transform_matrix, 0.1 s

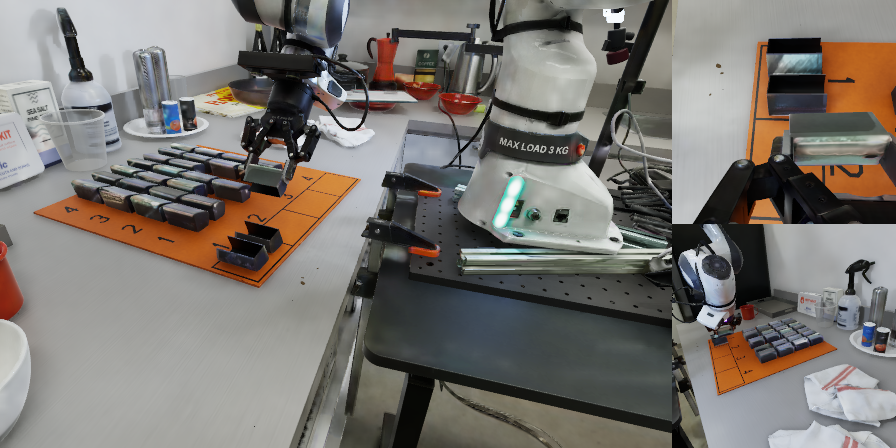R 381 55 93, 1 67 -74, 100 -6 -4, 64. Camera 94 594 350, 25 -83 -50, -95 -32 5
matrix: 0.068 0.998 0.014 0.381 0.741 -0.060 0.668 0.055 0.668 -0.035 -0.744 0.093; gripper: 0.064

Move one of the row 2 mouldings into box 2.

matrix: 0.044 0.997 0.058 0.366 0.579 -0.073 0.812 0.065 0.814 -0.002 -0.580 0.066; gripper: 0.052
